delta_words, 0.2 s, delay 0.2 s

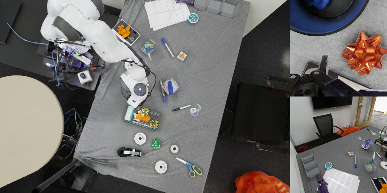R -42 1256 150, -4 100 0, 99 4 13, 88. Camera 1312, 0 99 12, 100 0 0

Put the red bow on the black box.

R right 7 down 30 near 4 cw 2 tipright 2
